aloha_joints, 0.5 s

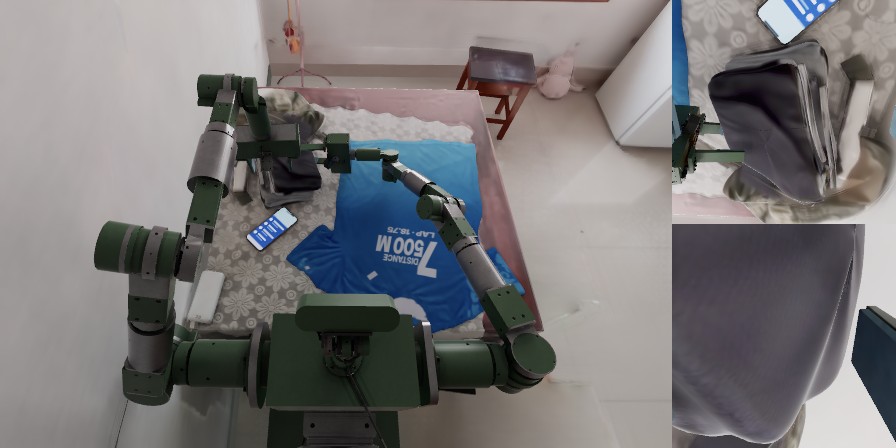R joints -9 106 -68 -20 -109 60 153, 693 105 93, 9 99 -12, 1 12 99, 59. L joints 111 -108 -85 -72 -18 -77 -5, 459 173 329, 18 1 -98, -7 100 0, 86. Camera -115 30 1073, 48 -2 -88, 0 -100 2
[1.944, -1.885, -1.477, -1.254, -0.311, -1.351, -0.091, 1.00, -0.165, 1.850, -1.180, -0.351, -1.911, 1.043, 2.666, 0.69]

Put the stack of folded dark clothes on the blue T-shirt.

[1.941, -1.887, -1.479, -1.258, -0.312, -1.352, -0.093, 1.00, -0.047, 1.820, -1.152, -0.486, -1.896, 1.022, 2.652, 0.21]
